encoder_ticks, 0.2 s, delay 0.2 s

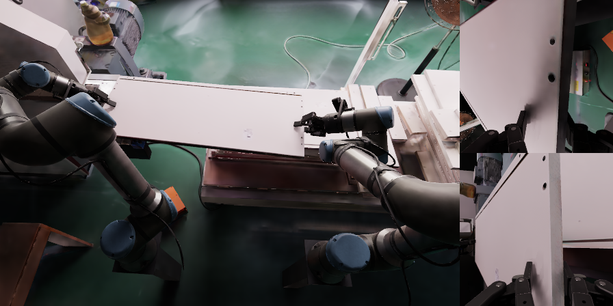R joints -83 -90 -130 -19 139 31, 467 -248 387, 27 78 -57, -5 -58 -81, 38. L joints -42 -112 -81 -113 55 -120, 541 546 378, 7 -74 -67, 6 68 -73, 49. Camera -172 -10 1219, 52 3 -86, 6 -100 -1
1102,1026,570,1830,3628,2403,38,1568,770,1126,762,2677,686,49

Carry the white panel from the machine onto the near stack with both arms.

1066,1014,600,1765,3651,2341,5,1557,790,1103,776,2666,668,9
